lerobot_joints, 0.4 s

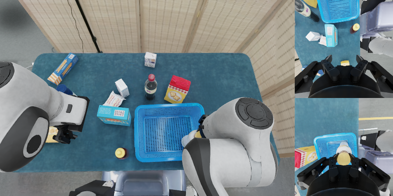R joints 4 -30 5 -158 2 126 50, 347 -198 238, -1 -2 -100, -100 -4 1, 34. L joints 1 -40 0 -153 0 113 45, 332 255 310, 0 -1 -100, -100 -1 0, 85. Camera 245 10 848, 36 2 -93, 11 -99 2
{"right_j1.pos": 4.1, "right_j2.pos": -30.5, "right_j3.pos": 5.1, "right_j4.pos": -157.5, "right_j5.pos": 1.8, "right_j6.pos": 126.1, "right_j7.pos": 50.4, "right_grip.pos": 40, "left_j1.pos": 1.0, "left_j2.pos": -40.0, "left_j3.pos": 0.2, "left_j4.pos": -153.2, "left_j5.pos": -0.3, "left_j6.pos": 113.1, "left_j7.pos": 45.4, "left_grip.pos": 100}

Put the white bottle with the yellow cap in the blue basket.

{"right_j1.pos": 4.6, "right_j2.pos": -29.1, "right_j3.pos": 5.0, "right_j4.pos": -160.2, "right_j5.pos": 3.0, "right_j6.pos": 131.3, "right_j7.pos": 50.6, "right_grip.pos": 0, "left_j1.pos": 1.0, "left_j2.pos": -40.0, "left_j3.pos": 0.2, "left_j4.pos": -153.2, "left_j5.pos": -0.3, "left_j6.pos": 113.1, "left_j7.pos": 45.4, "left_grip.pos": 100}
